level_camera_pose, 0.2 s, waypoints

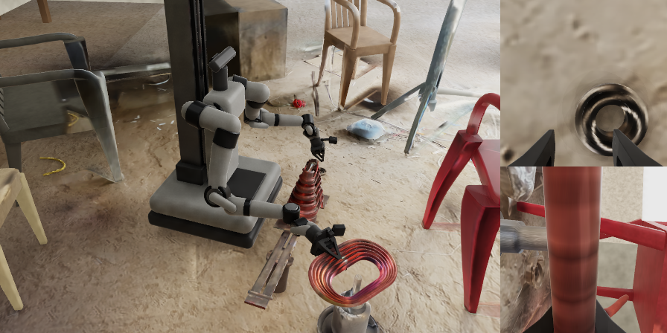R 286 1063 1021, 56 13 -82, 9 -99 -10, 12. L 384 1292 1969, 37 93 -7, -16 -1 -99, 34. Base. Camera 1372, 0 56 83, 100 0 0
R572766505556513418509401490012 L596823742537593493484499401034 B500500500

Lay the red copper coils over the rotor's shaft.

R571775506556514418510401490000 L596826742537593493484499401034
